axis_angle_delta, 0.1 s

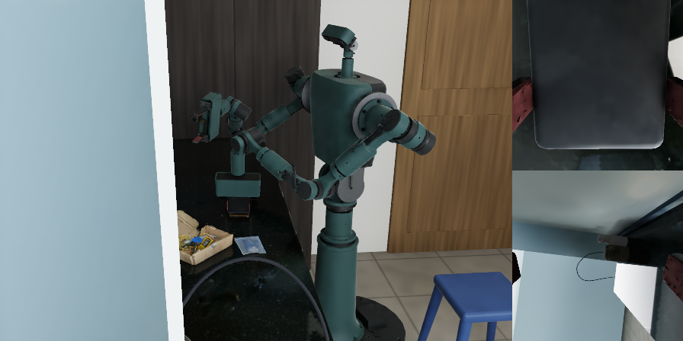R 524 -40 341, 62 78 -7, 6 -14 -99, 86. L 380 -53 24, -9 -28 -96, -93 36 -1, 76. Camera 945 1678 831, -32 -88 -34, -94 34 0

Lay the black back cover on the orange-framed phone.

right position: 0.0 0.0 0.0; gripper: 8.6
left position: -0.1 -0.1 -0.2; rotation: -0.39 0.92 -0.01 0.2; gripper: 6.9
